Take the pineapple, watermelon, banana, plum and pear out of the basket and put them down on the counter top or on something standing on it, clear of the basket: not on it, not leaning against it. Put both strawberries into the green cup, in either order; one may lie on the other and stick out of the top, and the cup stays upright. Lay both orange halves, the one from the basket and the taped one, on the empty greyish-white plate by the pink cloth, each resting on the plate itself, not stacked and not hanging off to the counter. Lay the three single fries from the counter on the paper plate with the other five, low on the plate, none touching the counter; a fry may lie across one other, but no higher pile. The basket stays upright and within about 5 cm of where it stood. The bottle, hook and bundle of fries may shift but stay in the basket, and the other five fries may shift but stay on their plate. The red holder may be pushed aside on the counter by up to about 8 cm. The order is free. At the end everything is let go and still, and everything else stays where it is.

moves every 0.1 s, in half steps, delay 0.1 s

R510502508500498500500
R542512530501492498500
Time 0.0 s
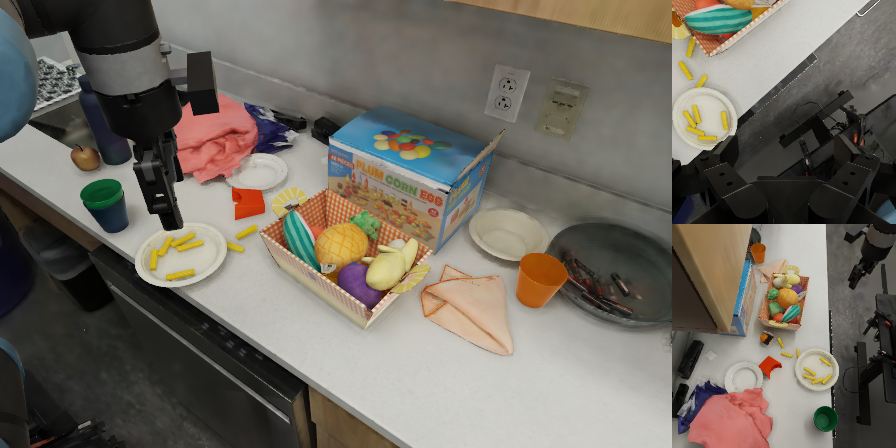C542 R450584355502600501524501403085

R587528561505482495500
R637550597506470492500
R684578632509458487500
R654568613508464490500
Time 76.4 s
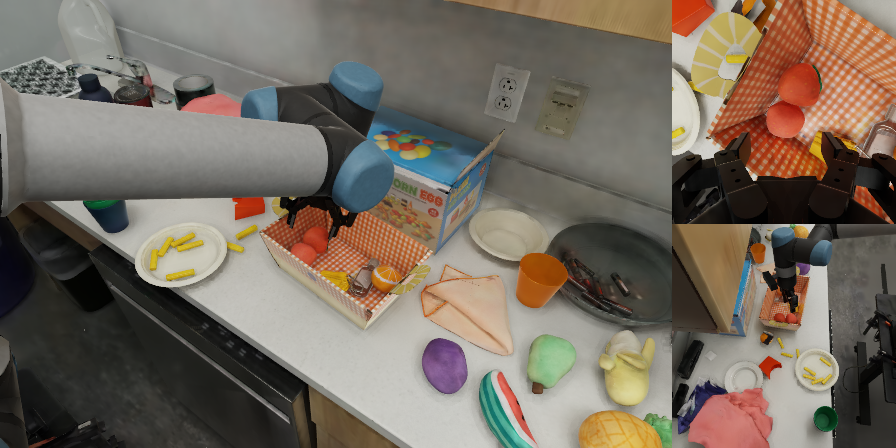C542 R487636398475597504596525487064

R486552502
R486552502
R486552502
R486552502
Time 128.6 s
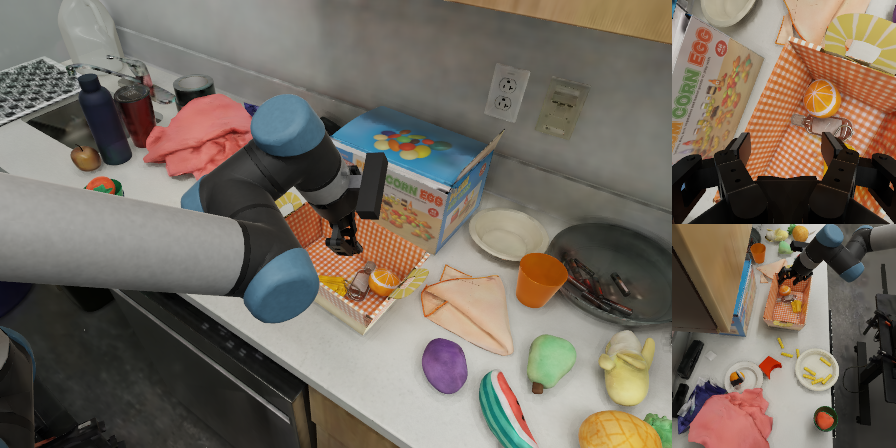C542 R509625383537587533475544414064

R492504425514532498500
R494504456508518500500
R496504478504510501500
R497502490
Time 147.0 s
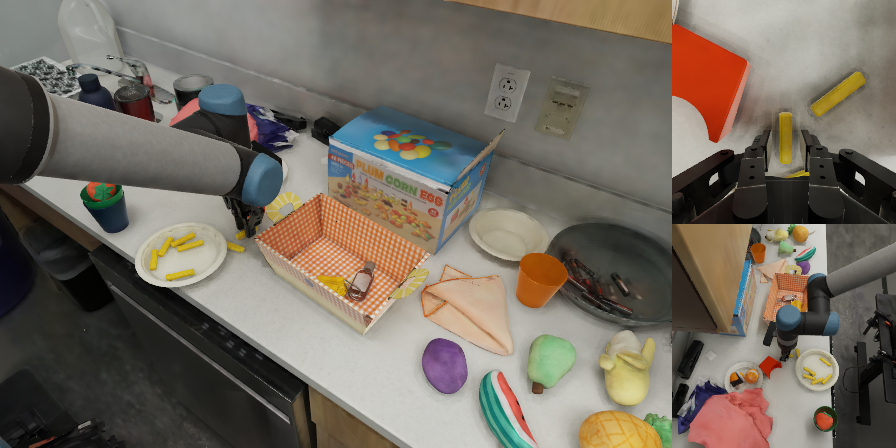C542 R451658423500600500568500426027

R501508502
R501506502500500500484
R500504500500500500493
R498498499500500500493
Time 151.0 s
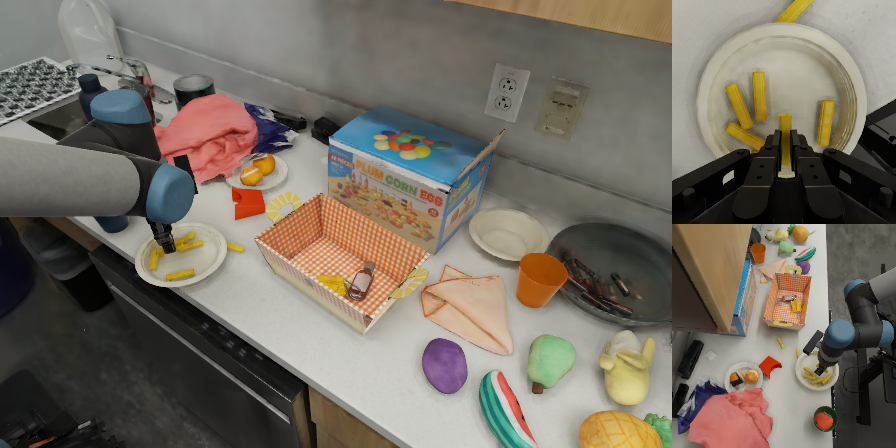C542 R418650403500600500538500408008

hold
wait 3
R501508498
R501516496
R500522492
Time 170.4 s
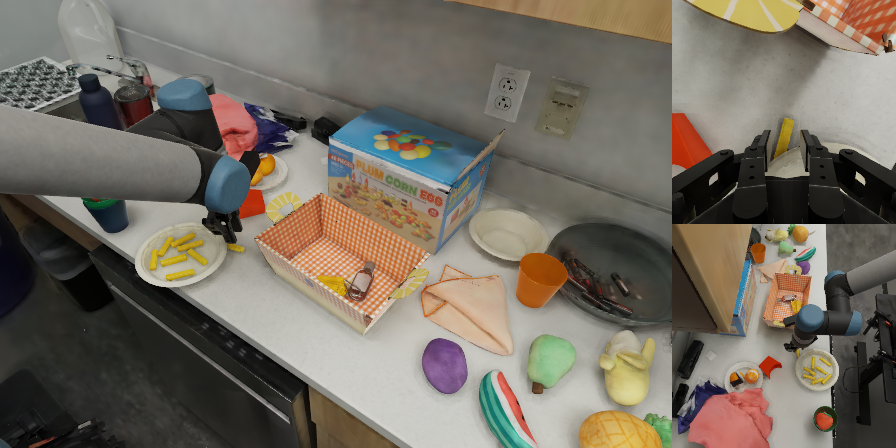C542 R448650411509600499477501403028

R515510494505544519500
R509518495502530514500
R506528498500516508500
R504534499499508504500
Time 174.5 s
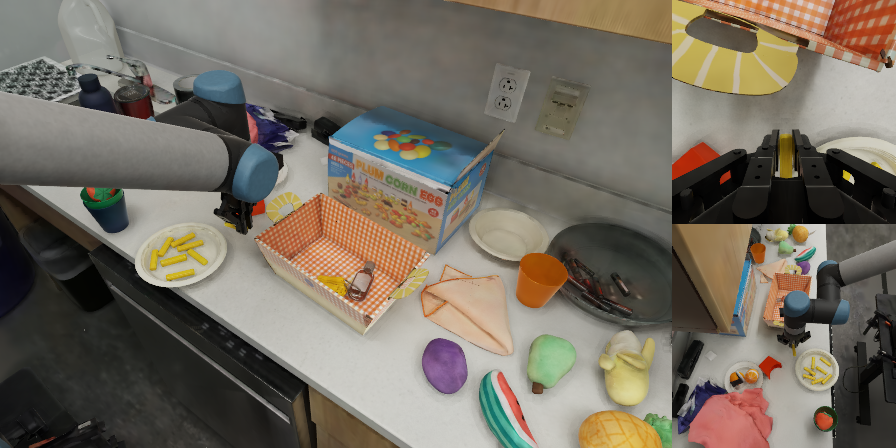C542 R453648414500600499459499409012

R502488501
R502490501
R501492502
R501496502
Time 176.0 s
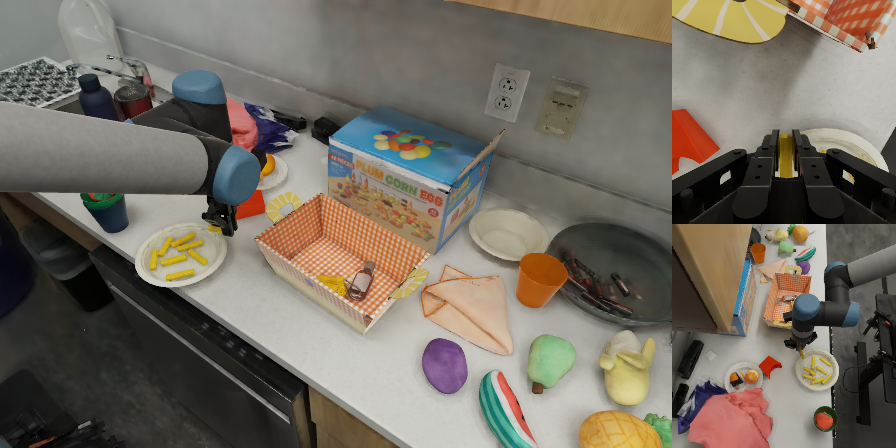C542 R443647409500600499486499401012

R389516427500410500490
R411514442500428500490
R441512458500452500490
R464508475500472500490
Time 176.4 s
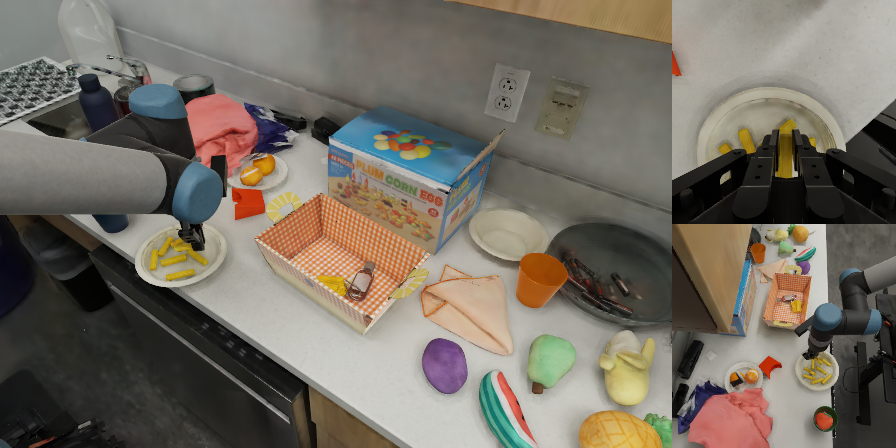C542 R430648401500600499521499402012

R482506486500486500490
R490504492500492500490
R495502497
R498502499
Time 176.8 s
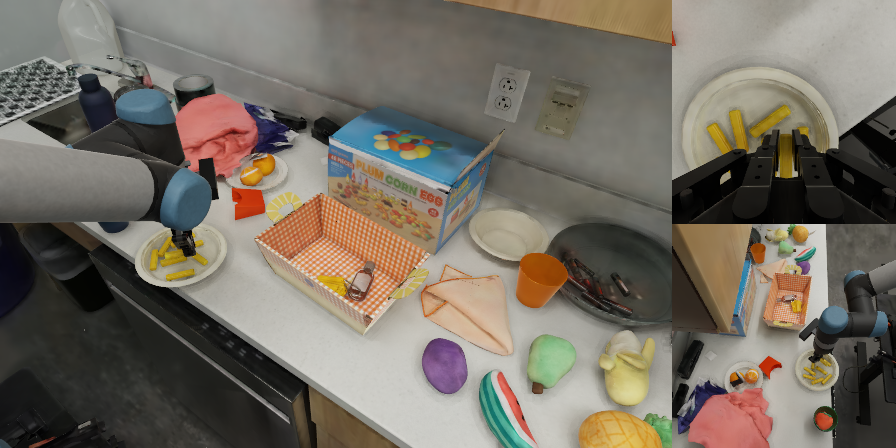C542 R428649400500600499527499404012

hold
hold
hold
R500510500
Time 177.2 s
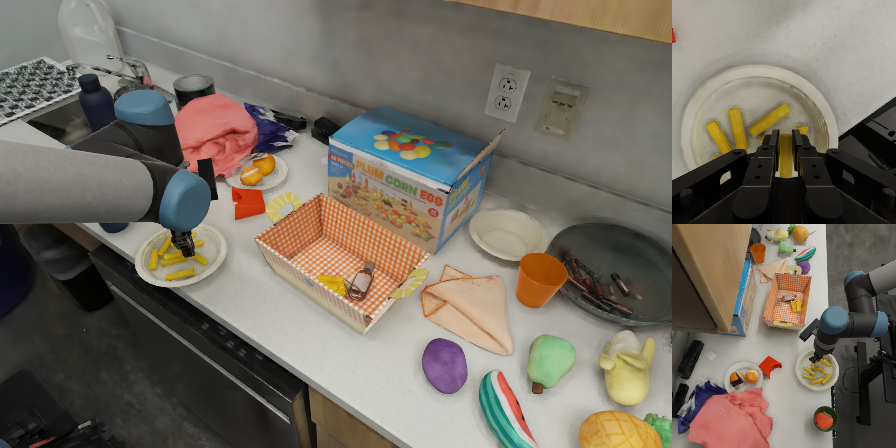C542 R428649400500600500528499404012

R500520500
R500528500
R500534500
R500532500
R499530498
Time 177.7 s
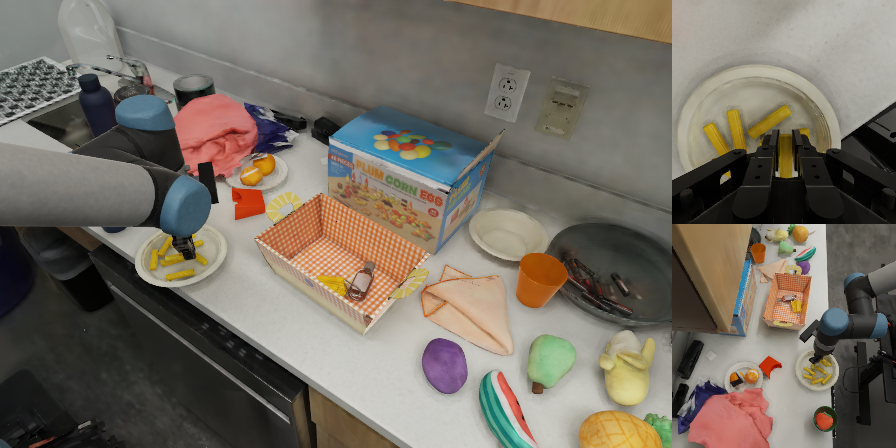C542 R428652400500600500528500404012

R499524498
R499520498
R500516500501502502514
R500512500501502502513
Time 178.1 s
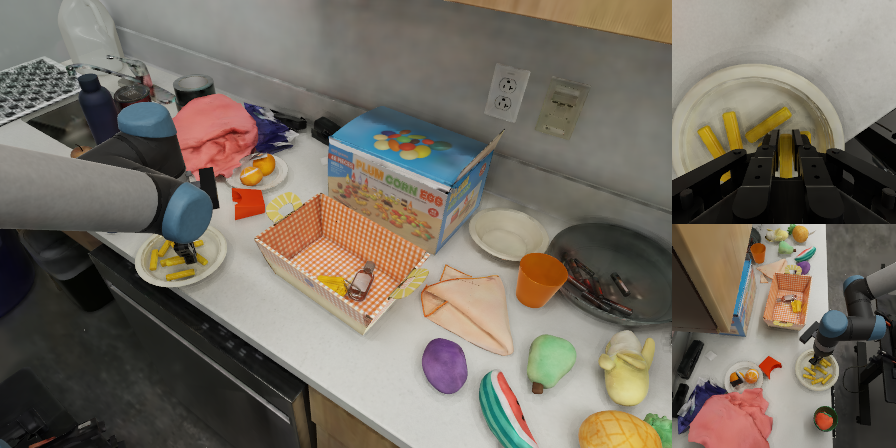C542 R428654400500600500528500404012

R500490500501502502513
R502470499498502501513
R502430501498502501540
R505394505498500501535
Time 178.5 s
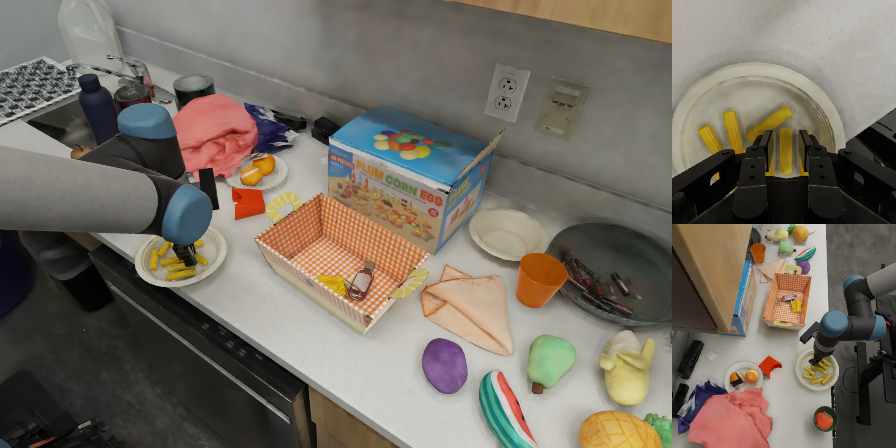C542 R428653400500600500527500404025

R512368513500500500535
R516352520500500500535
R519368522500500500524
R518388520500502500509
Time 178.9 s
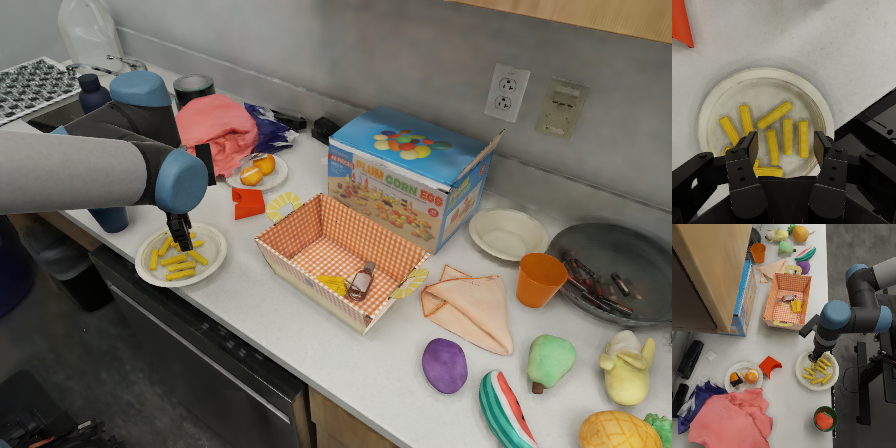C542 R429638401500600500528500404060

R514422515
R511450509
R507472504
R505486503
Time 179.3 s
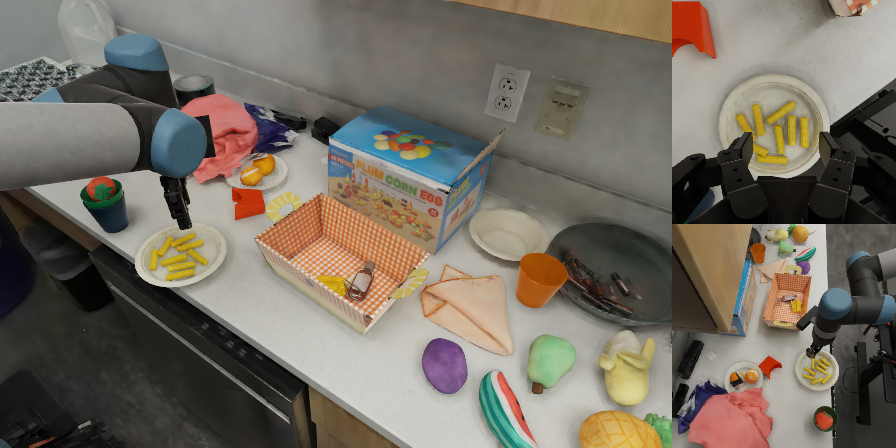C542 R430629403500600500527500404060

R504492501
R502496499
hold
hold
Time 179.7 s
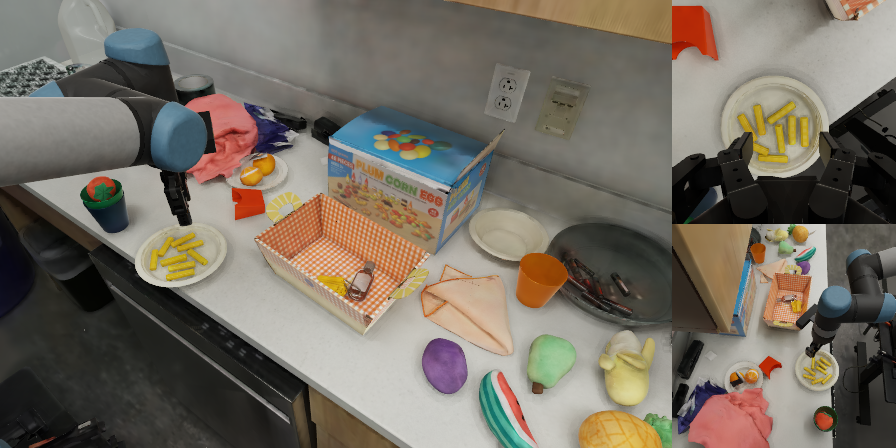C542 R431628403500600500527500404060

hold
hold
hold
hold
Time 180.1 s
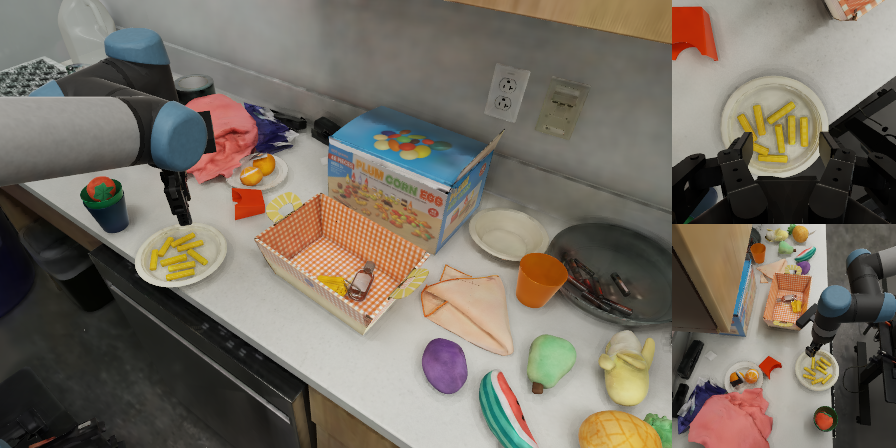C542 R431628403500600500527500404060

hold
hold
hold
hold
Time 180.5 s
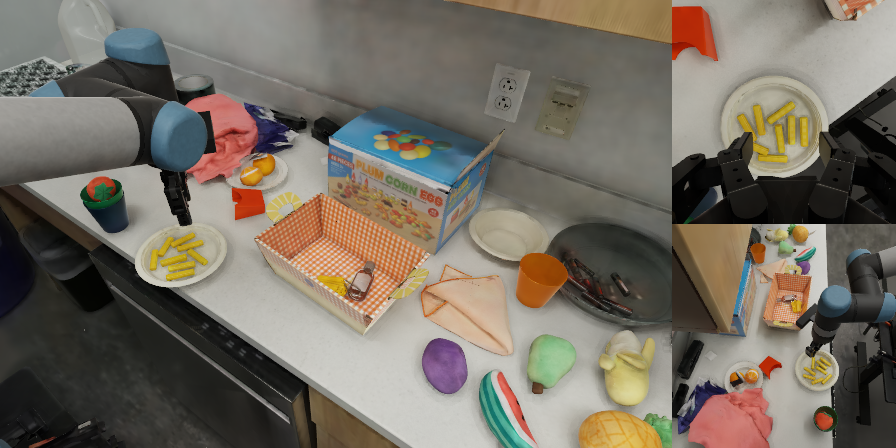C542 R431628403500600500527500404060

hold
hold
hold
hold
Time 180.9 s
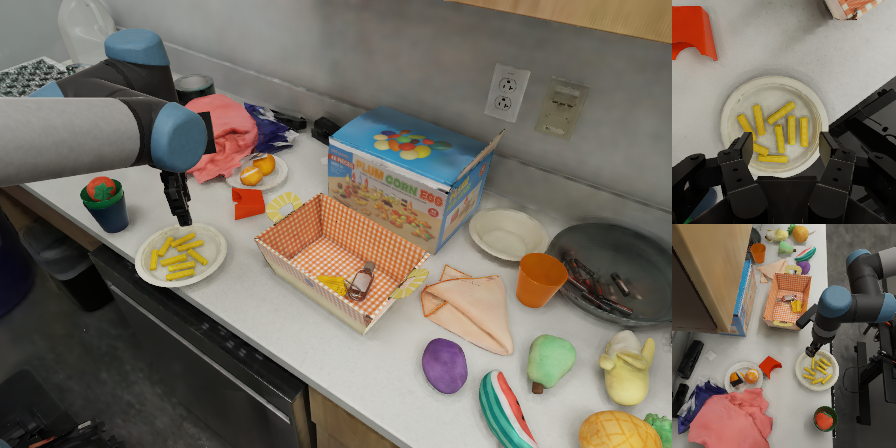C542 R431628403500600500527500404060

done
